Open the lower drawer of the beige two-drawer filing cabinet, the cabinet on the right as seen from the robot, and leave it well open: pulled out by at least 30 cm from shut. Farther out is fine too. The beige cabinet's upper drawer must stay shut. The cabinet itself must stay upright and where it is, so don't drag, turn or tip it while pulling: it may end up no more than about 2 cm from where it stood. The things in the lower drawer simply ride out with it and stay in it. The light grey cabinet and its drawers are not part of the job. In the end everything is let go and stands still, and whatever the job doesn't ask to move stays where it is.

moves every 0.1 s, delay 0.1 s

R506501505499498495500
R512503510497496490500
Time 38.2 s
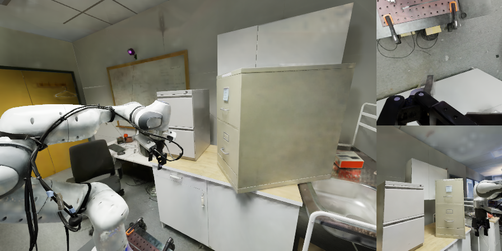C514 R449599418476597507430478568083e387534325

R523505518495493483500
R530507525494490478500
R536508530493490476500
R539508533493490476500
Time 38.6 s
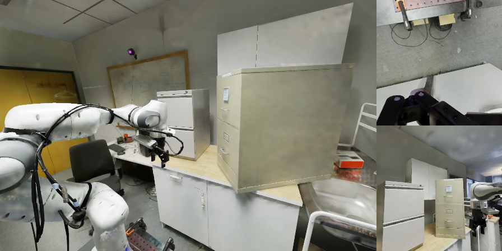C514 R456601423494600501423495564083e387532328

R533505527495492482500
R534504528495493482500
R537503529495493481500
R532501526496494483500
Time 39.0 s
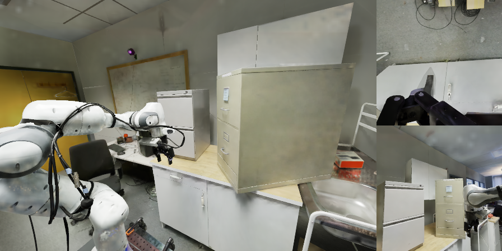C514 R466604431513599497418513556083e390529334

R533502528495494482500
R537502530495494481500
R533500526496495483500
R536501527495495483500
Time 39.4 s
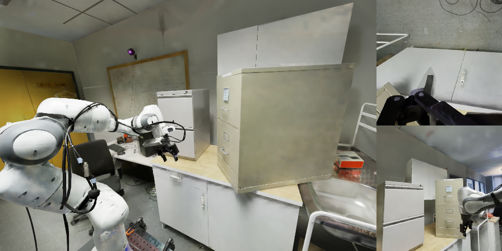C514 R474606438531595494418530549083e392526340

R539502529495494481500
R535500526496495483500
R536502528496494483500
R538502530496494481500
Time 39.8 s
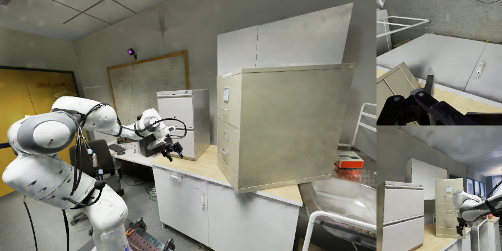C514 R483607445546588492421545541083e394524348

R534500526497495484500
R535502528496495483500
R538502531496494481500
R534501528497494484500
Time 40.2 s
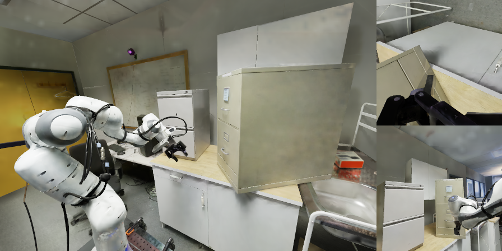C514 R492608452562578491428561534083e398522356

R535503530497494483500
R538503532497493482500
R534501529498494484500
R535503531498493484500
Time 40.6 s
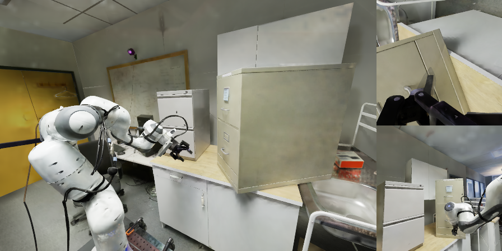C514 R502610458575565493438574525083e403521364

R538503533497493483500
R533502529498494485500
R536504530498494484500
R539502531497493482500
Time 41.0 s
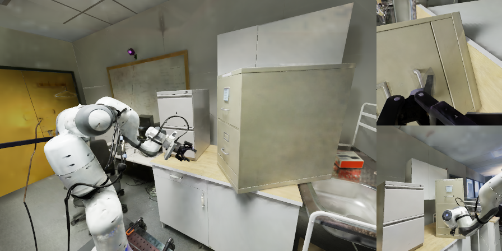C514 R511612465585553497449584518083e410521372

R534500526498495484500
R536502528498495483500
R539501530497494482500
R534500526498495484500
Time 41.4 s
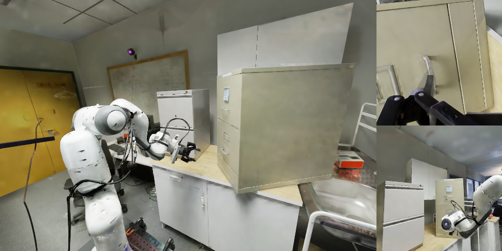C514 R521613472593537502463592511083e420522379

R537502527498494483500
R538501527498494483500
R534500525498494484500
R532502523498495485500
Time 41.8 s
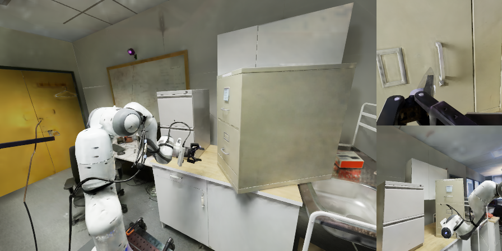C514 R530614478597521507478598504083e429526386

R530501520498495485500
R527499518499495486500
R523499515499496488500
R516498512500497491500
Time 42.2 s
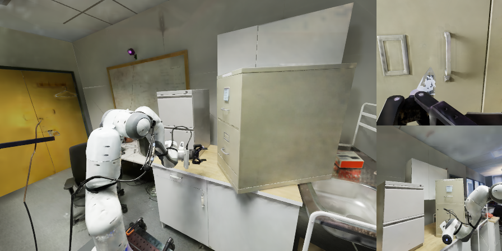C514 R537615482599509512491600500083e436529391

R513496511501498493500
R511495510501498494500
R511494509501499495500
R512495509501499495500
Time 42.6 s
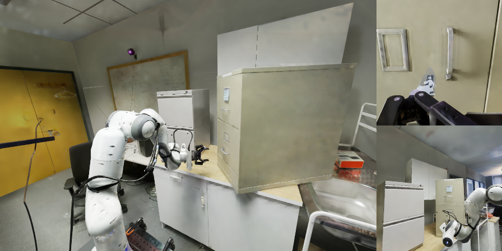C514 R540616484599505514495600499083e440531393

R512496509501499495500
R511496509501499495500
R508496507501499496500
R505496506502499497500
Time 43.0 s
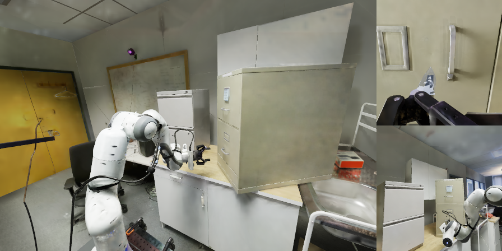C514 R543616485599503514497600498083e441533394

R503495505502499497500
R503494504502499497500
R503494504502500497500
R502496503
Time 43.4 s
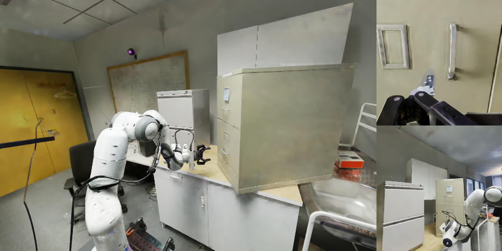C514 R543615486599501515499600499083e442533394

R501498502
hold
hold
hold
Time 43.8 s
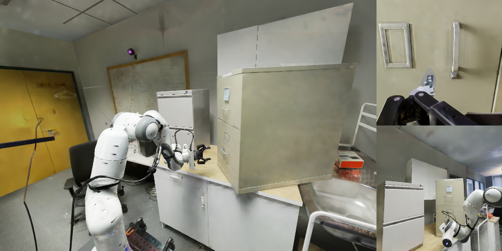C514 R543615487599500515500600500083e442533395

hold
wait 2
R513499499500500500484
R527497497500500500484
R538498497500500501470
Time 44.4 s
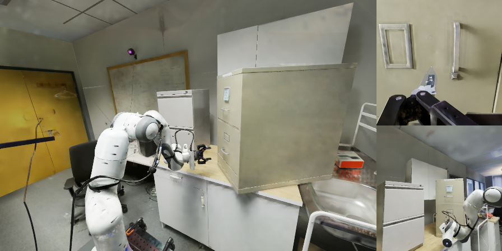C514 R546614486599498514502600500071e443534395

R542501498499500502479
R537503500499500503486
R531505502499499503489
R525505505499499503494
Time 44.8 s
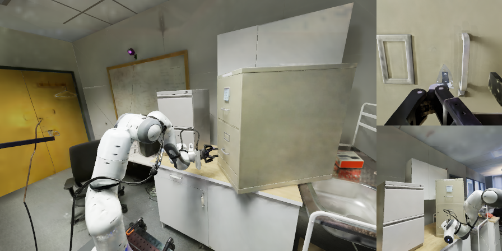C514 R557613484599497513503600501048e446536396

R520505506499499503495
R518505505499499503500
R515505505498499503500
R514505504498498503500
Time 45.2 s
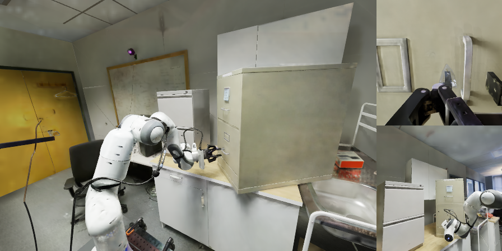C514 R561613485599497513503600502044e449538396

R513504504498498503500
R513504503497498503500
R512504503498499503500
R509504502497499503460
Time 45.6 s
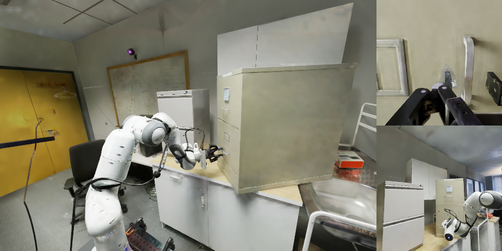C514 R564613486599497513502600502044e450539397

R507504503497499503460
R505504502497499503460
R504504502498499503468
R503504501498499503477
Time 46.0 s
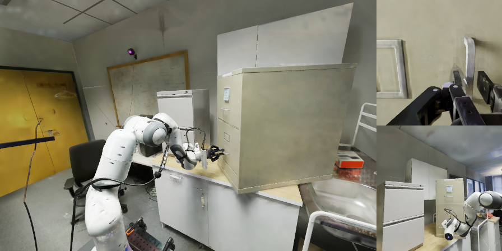C514 R565613486599497513502600502014e451539397

R503504501498499503486
R503504501498499503489
R503504501498499503489
R503504501498499503489
R503504501498499503490
R503504501498499503490
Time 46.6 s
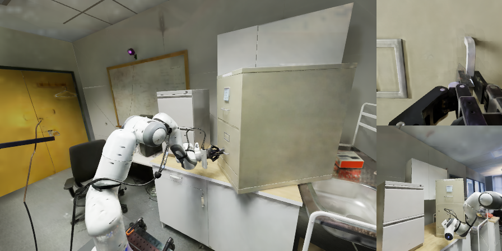C514 R565613486599497513502600501011e451539397

R503504501498499503490
R503504501499499503490
R503504501499499503490
R503504501499499503490
R503504501499499503490
R503504501499499503490
R503504501499499503490
R503504501499499503490
R503504501499499503490
R503504501499499503490
R503504501499499503490
R503504501499499503490
R503504501499499503490
R503504501499499503490
R503504501499499503490
R496504500499499503490
R489504499499499503490
R475504497499499503490
R461504495499499503490
R447504493499499503490
R432504490499499503490
R427504490
